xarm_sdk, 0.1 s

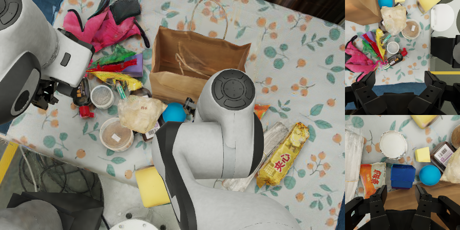R 390 -60 147, 0 3 -100, 7 100 3, 49. L 335 242 305, 0 -1 -100, -100 0 0, 85. Camera 203 -44 1125, 17 7 -98, 37 -93 0
right.set_servo_cartesian([390.3, -60.4, 146.9, 178.0, 0.0, 176.1])
right.set_gripper_position(492)
left.set_servo_cartesian([334.7, 242.0, 305.5, -179.7, -0.3, -90.2])
left.set_gripper_position(850)

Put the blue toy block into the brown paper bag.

right.set_servo_cartesian([389.9, -57.9, 111.7, 177.9, 0.0, 175.6])
right.set_gripper_position(850)
